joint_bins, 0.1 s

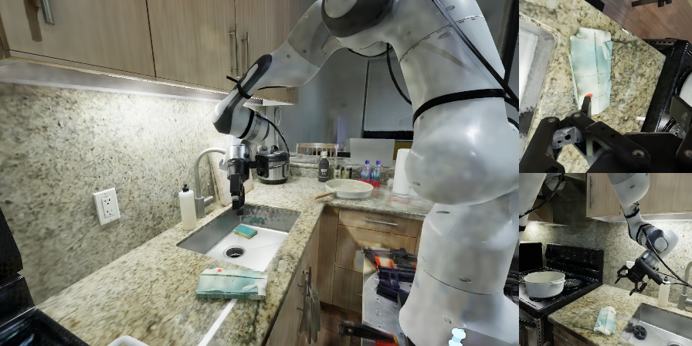R joints -39 24 18 -111 19 107 -53, 490 -97 204, -26 53 -81, -30 75 59, 88. Camera 164 437 488, 41 -88 -24, -91 -42 -2

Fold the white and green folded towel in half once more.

128 129 128 129 127 127 128 254
